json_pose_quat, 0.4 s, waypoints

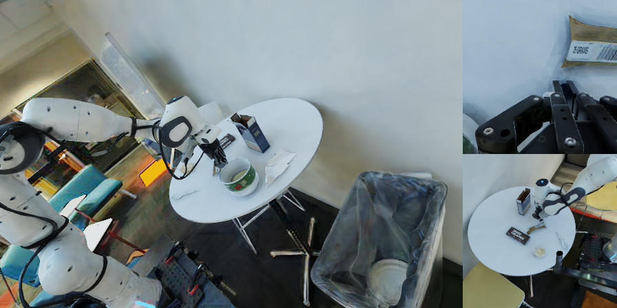R 549 -40 13, 0 0 -100, 69 72 0, 10. Camera 243 -761 509, 38 78 -50, 60 -62 -50
{"arm": {"position": [0.549, -0.040, 0.013], "rotation": [0.001, -0.372, -0.928, 0.000], "gripper": 0.010}}

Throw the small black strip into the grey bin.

{"arm": {"position": [0.549, -0.058, 0.084], "rotation": [0.003, -0.372, -0.928, 0.003], "gripper": 0.000}}
